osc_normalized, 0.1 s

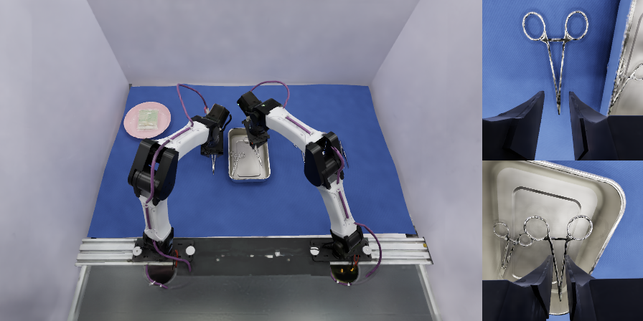R 398 -17 62, 29 9 -95, 27 -96 -1, 17. L 364 149 48, 36 2 -93, 1 -100 -2, 32. Camera -176 54 952, 49 -2 -87, 0 -100 2

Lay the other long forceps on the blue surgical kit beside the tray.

[0.008, -0.078, -0.003, 0.002, 0.003, -0.040, 1.00, -0.006, -0.050, 0.029, 0.017, 0.038, -0.031, 0.25]
